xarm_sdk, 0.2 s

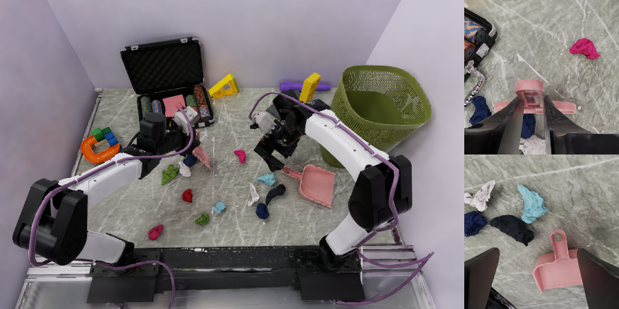R 296 -163 140, 13 30 -95, 85 -53 -5, 87. L 363 104 150, 64 -64 -43, -70 -71 1, 22. Camera -124 7 858, 52 -3 -86, -2 -100 2
right.set_servo_cartesian([295.8, -163.2, 140.0, -176.8, -18.7, 57.0])
right.set_gripper_position(839)
left.set_servo_cartesian([362.6, 104.2, 150.4, 178.9, -64.5, -43.5])
left.set_gripper_position(211)

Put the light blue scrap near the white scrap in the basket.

right.set_servo_cartesian([288.9, -153.3, 104.9, -179.5, -11.9, 62.5])
right.set_gripper_position(848)
left.set_servo_cartesian([362.2, 99.9, 181.2, 180.1, -64.6, -45.6])
left.set_gripper_position(0)
